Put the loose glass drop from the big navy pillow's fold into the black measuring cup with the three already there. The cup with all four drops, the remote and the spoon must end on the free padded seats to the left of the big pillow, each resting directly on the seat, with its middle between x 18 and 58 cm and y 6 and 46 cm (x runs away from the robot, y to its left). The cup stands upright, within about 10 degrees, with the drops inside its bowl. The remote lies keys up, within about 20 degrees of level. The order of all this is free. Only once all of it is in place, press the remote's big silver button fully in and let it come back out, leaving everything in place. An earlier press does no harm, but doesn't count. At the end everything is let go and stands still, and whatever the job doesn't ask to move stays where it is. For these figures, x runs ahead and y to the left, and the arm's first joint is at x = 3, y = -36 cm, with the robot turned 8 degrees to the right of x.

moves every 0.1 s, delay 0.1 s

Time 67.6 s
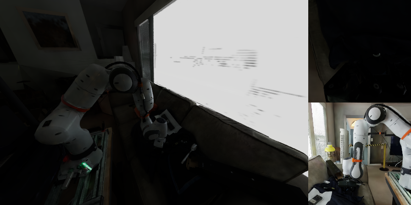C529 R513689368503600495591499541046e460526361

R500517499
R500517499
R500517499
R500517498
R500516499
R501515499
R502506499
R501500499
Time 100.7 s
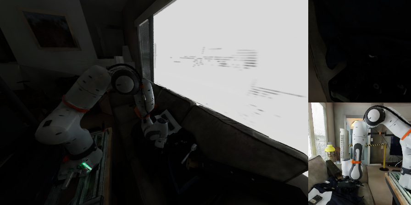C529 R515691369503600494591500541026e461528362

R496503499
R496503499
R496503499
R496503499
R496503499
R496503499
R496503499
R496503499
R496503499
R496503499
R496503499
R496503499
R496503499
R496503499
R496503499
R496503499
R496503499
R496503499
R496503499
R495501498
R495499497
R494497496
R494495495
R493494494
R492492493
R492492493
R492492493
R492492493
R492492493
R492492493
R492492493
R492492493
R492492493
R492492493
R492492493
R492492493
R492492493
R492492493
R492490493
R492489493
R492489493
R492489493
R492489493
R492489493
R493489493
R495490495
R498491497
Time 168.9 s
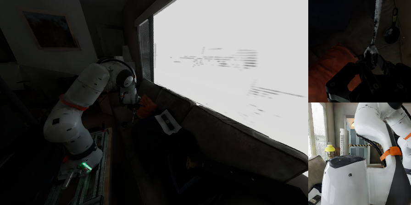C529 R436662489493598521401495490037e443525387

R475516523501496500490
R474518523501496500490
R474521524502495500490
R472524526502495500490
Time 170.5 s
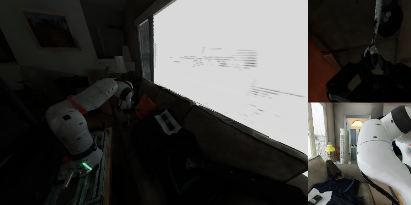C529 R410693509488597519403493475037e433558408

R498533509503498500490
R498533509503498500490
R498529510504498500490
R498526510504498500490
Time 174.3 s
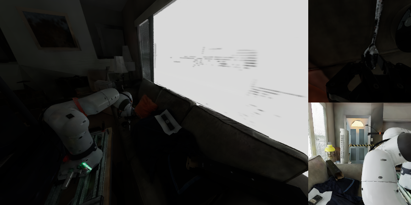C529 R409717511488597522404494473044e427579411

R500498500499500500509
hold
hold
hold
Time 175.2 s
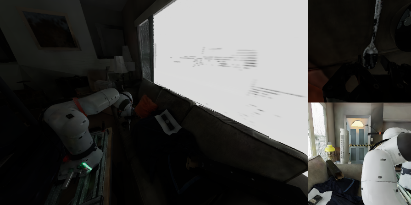C529 R409716511487597522404494473053e427579411

hold
hold
hold
hold
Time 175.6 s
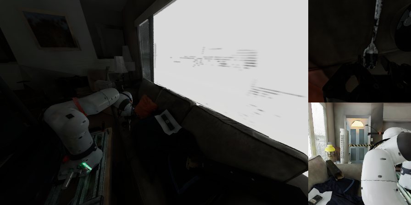C529 R409716511488597521404494473053e427578411

hold
R500485500
R500470500
R500447499
R500430497
R508421488
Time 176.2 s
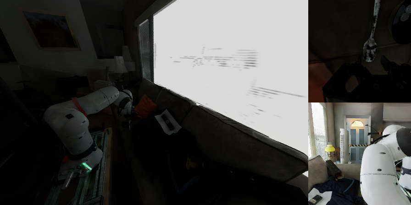C529 R409706514487597523404494472053e429570410

R515418480
R528424468499501497510
R538432460499501495510
R547442452500501494507
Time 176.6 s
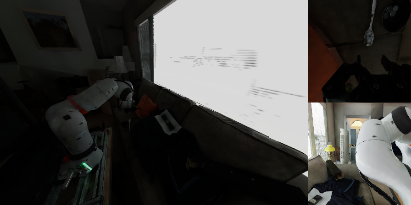C529 R415686512488597523404495471059e434554406

R551449450501501494500
R547458454502500494500
R542464461503499495500
R535469467503499495500
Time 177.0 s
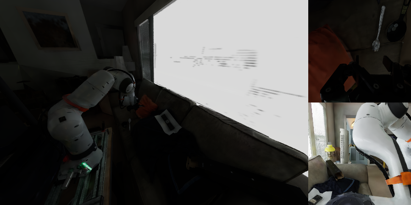C529 R430672500494597522404500473063e440536397

R523476478503499496500
R522477481504498496500
R525477482504498496500
R531475480505498496500
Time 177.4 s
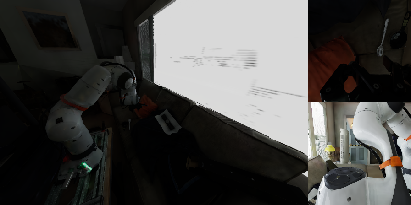C529 R440665491498598522404504473063e442527390

R527479484505498497500
R528478483505498497500
R528478482505498496500
R531477481505498496500
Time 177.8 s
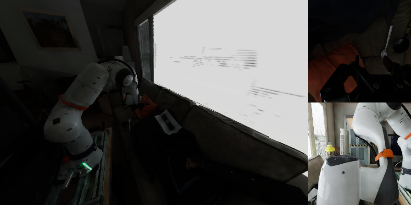C529 R450661484501597523404507473063e444522384

R525480486505498496500
R527480485505498496500
R529480484505498496500
R532479482505498495500
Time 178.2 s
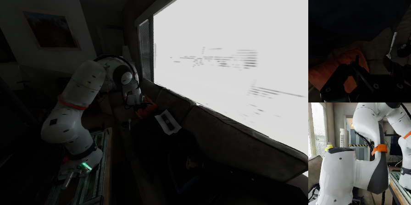C529 R460657477504597524404511472063e445518378

R527481486505498496500
R528481486505498496500
R529482485505497496500
R534481483505497495500
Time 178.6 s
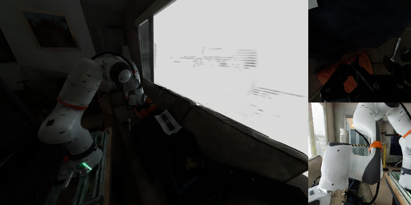C529 R469653471507597524405514472063e446515373

R527484487505498496500
R529484486506498496500
R530484486506497495500
R534483484506497495500
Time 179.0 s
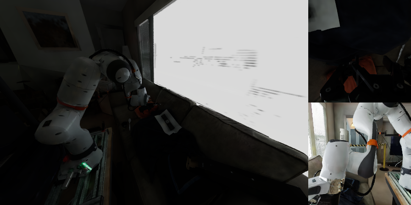C529 R479651464510596526406517472063e447513367

R528484488505498495500
R530484487505498495500
R531484487505498495500
R535483484505497495500
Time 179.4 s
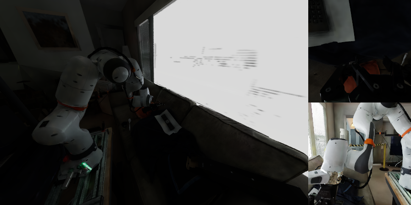C529 R488648458513595527406521472063e448512363

R529485488505497495500
R530485487506498495500
R532486487506498495500
R536486485506497494500
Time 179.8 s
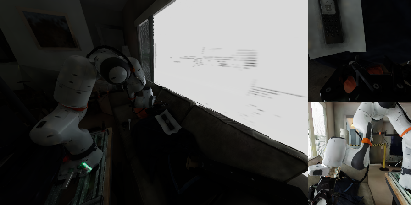C529 R499646451516594528407525472063e450511357

R530487489505497494500
R532488488505498494500
R534489488505498494500
R539490485505498494500
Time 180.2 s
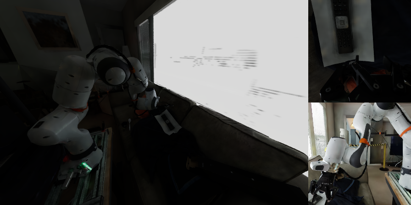C529 R507644444520593530408528471063e451511353

R535491489505498495500
R538495489505498495500
R538499492505497495500
R537503495506497495500
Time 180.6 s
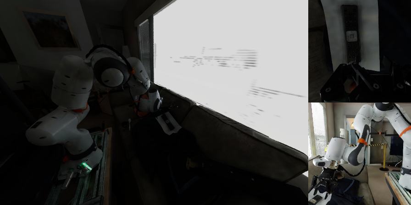C529 R517643436523593529410531471063e453511349

R535505498506497495500
R528505503506498496500
R525506505506498496500
R523505507506498497500
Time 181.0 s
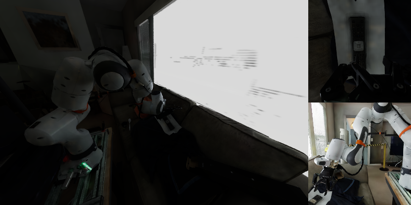C529 R523645432524592530410533471063e455513346

R522504506505498496500
R521504506505498497500
R520503506505498496500
R519503507505498497500
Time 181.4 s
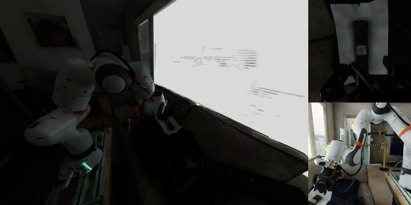C529 R527646430525592531411534471063e456515345

R518503507505498497500
R518503507505498497500
R516502508505498497500
R514501510505498497500
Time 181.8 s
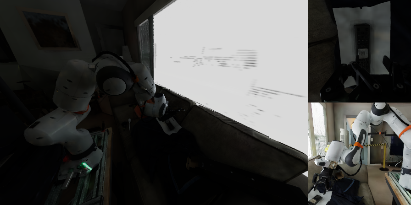C529 R529647428526592531411535470063e458516344

R512500511505498497500
R511500511505498497500
R510499511505498497500
R510499511505498497500
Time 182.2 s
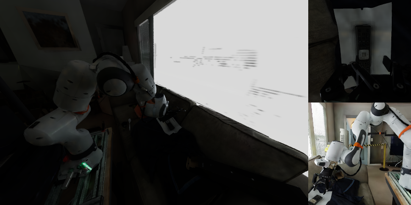C529 R530647429526591532411536470063e458517344

R509501509504499498500
R506502506503500499500
R504501503
R501500502
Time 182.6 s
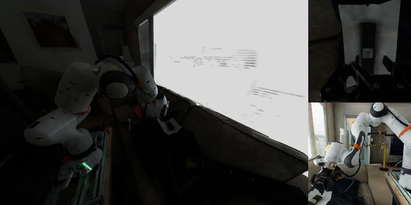C529 R532648431527589536413539470063e460519344

hold
R499498500
R498498499
R498498499
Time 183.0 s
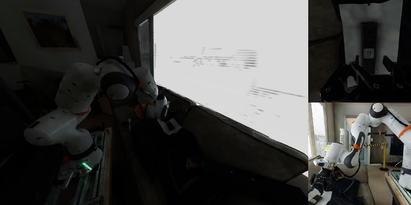C529 R532648431527589536413539470063e460520344

R498498499
R498498499
R498498499
R498498499
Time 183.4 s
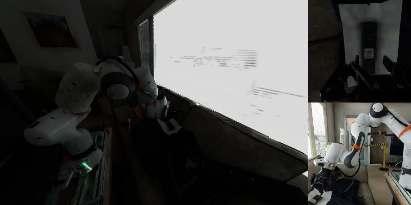C529 R532648431527589536412539471063e460520344

R498498499
R501509505499500499500
R503518510498499499500
R505521512
R508523514
R510524514500499498500
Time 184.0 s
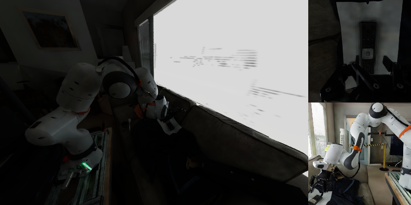C529 R532650433528590534413539470063e461521347

R511525512
R511524511
R510521510
R510519509
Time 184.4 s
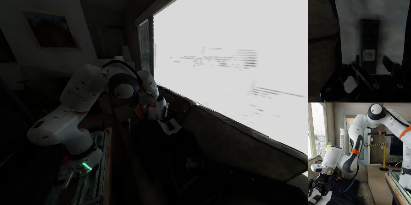C529 R533655436529590534414540469063e462524352

R509518507
R509518507
R508518507
R507516506
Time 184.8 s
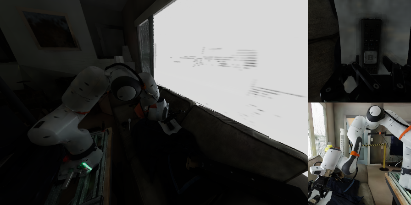C529 R534658437529590534414540469063e463527353

R506513505
R506511504
R505509504
R505508503
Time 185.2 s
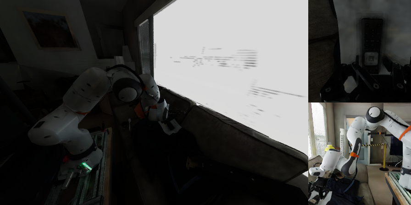C529 R535659437529589534414540469063e464528354

R504508503
R502506502
R501504501
R501503501
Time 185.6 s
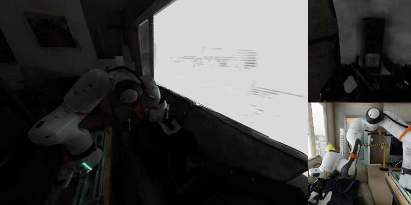C529 R536660438529589535414540469063e465530354

R501503501
R501503501
R501503501
R501503501
R501503501
R501503501
R501503501
R501503501
R501503501
R501503501500500500460
R501503501500500500460
R501502501500500500460
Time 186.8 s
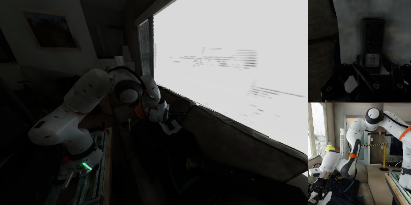C529 R536661438529589535414540469056e465530354

R501502501500500500460
R501502501500500500460
R501502501500500500460
R501502501
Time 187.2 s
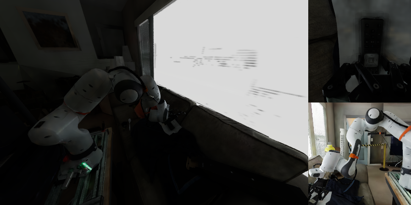C529 R536661438529589535414540469052e465529354

R501502501
R501502501
R501502501
R501502501
R501502501
R501502501
R501502501
R501502501
R501502501
R501502501
R501502501
R501502501
R501502501
R501502501
R501502501
R501502501
R498490499
R495479497
R489466498
R483454500
R483457497
R483467492
R484479487496501502490
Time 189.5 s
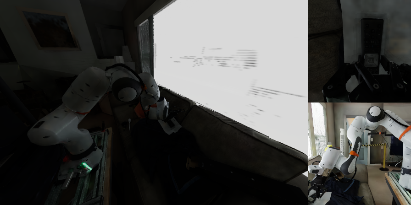C529 R535652441530587538415543469052e463527353

R486486486496501502490
R487489487497501503490
R488489488497501502490
R489489489497501502490
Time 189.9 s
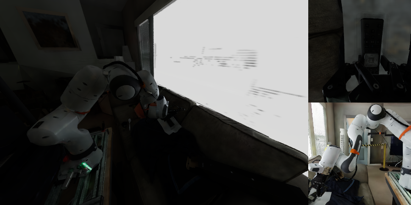C529 R534651440530588537414542469052e462524352

R491491492
R493494495
R496498498
hold
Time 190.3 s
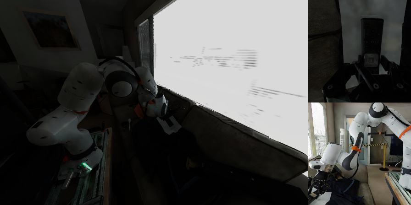C529 R531648438529590534413539469052e460520350

R501503501
R503503502
R503502502
R503502502
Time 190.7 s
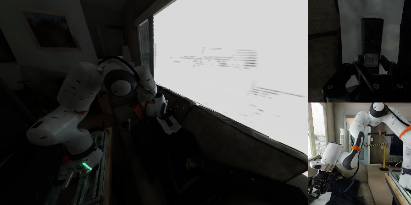C529 R531648437528590534414539468052e459520350

R503502503
R503502503
R503502503
R503502503
R491498510500500501490
R479494518498501502490
R467490524497502503490
R458487527495503504490
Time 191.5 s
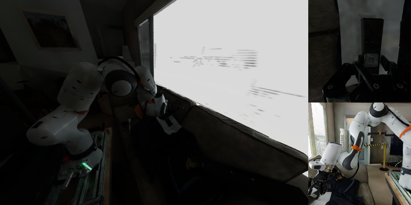C529 R528649441527590534413538468052e459519352

R454483525494504504490
R465483514494504503490
R465484510494504502490
R463487508495504502490
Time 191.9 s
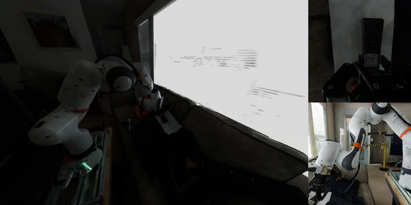C529 R518646450524592531412534467052e456517356

R458489511494505503490
R464491507495504502490
R463491509494504503490
R462492510494505503490
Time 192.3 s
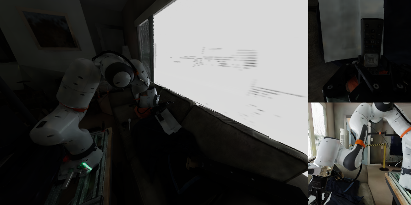C529 R507645456521594527410529467052e452515360

R458493513493505504490
R466494509494505502490
R465495511494505502490
R465496512494505502490
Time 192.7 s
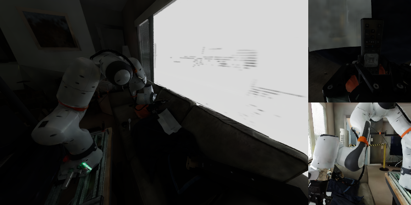C529 R498645461517596523409524467052e450514364

R462497515493505503490
R471496511494505502490
R471496514495505502490
R470498516495505502490
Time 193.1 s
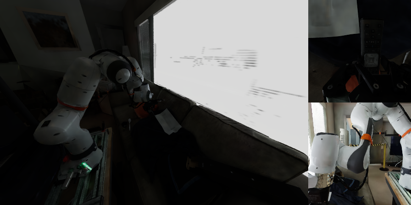C529 R486646467513598518407518468052e447513368

R466500519494505502490
R473501516495504502490
R471503519495504502490
R470505521495505503490
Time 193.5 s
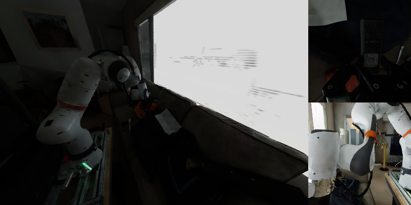C529 R476646472511599513406514468052e445514373

R466507523495505503490
R473505519496505503490
R471506521495505503490
R470507521495505503490
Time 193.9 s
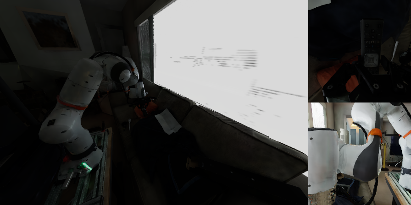C529 R467648477508599510405510469052e443516377

R466508524494505503490
R473507520495504502490
R472509521495505503490
R471512522494505504490
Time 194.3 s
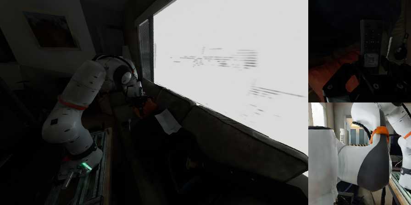C529 R456650484504600505405505470052e442520383

R468514524493506505490
R475512520494505503490
R474516521495505502490
R474521521496505502490
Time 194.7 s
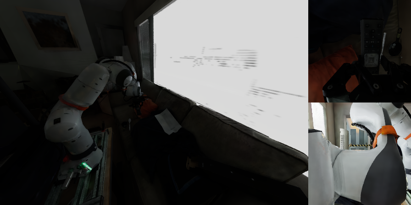C529 R448653489499600500404499472052e441524388

R471525522496505502490
R478521517496504501490
R482527516496504500490
R486532514497504499490
